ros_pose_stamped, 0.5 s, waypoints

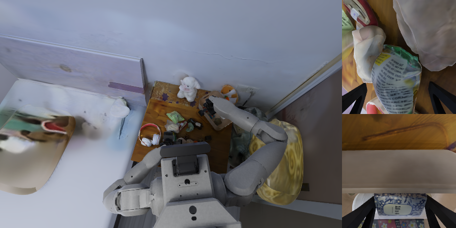R 567 -299 99, 8 -17 -98, 90 44 0, 65. L 381 53 56, 52 -16 -84, -84 9 -54, 85. Camera 38 54 1375, 38 -2 -92, -10 -100 -2
right_pose: {position: {x: 0.5665, y: -0.2989, z: 0.0990}, orientation: {x: 0.527, y: 0.845, z: -0.051, w: 0.081}}
right_gripper: {position: 0.0654}
left_pose: {position: {x: 0.3808, y: 0.0528, z: 0.0561}, orientation: {x: -0.629, y: 0.723, z: -0.242, w: 0.152}}
left_gripper: {position: 0.0847}

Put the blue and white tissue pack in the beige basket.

right_pose: {position: {x: 0.5671, y: -0.2993, z: 0.0788}, orientation: {x: 0.525, y: 0.845, z: -0.053, w: 0.083}}
right_gripper: {position: 0.0599}
left_pose: {position: {x: 0.3889, y: 0.0541, z: 0.0481}, orientation: {x: -0.626, y: 0.723, z: -0.245, w: 0.157}}
left_gripper: {position: 0.0858}
